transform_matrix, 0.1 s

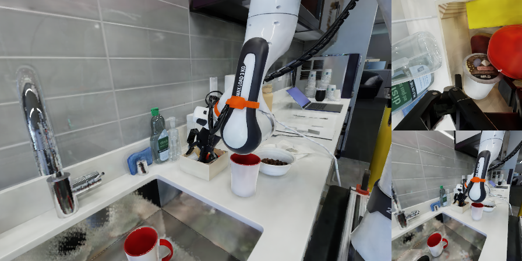R 544 -13 49, 59 7 -81, -81 11 -58, 50. Camera 100 446 372, 64 -70 -32, -74 -67 -4
matrix: -0.046 -0.808 0.588 0.544 -0.992 0.106 0.069 -0.013 -0.118 -0.580 -0.806 0.049; gripper: 0.050

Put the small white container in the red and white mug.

matrix: -0.043 -0.809 0.587 0.544 -0.992 0.105 0.072 -0.012 -0.120 -0.579 -0.807 0.048
